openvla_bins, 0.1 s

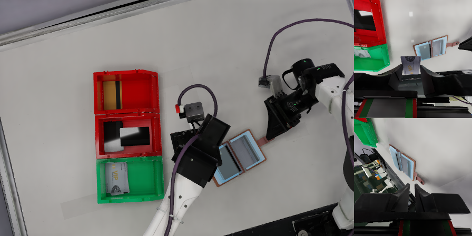R 265 43 1115, -61 46 64, 58 -28 76, 14. L 56 104 1018, 3 -10 100, 97 -22 -5, 53. Camera 1162, 0 -11 -99

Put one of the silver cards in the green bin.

125 130 129 133 136 128 82 117 132 126 128 126 131 146
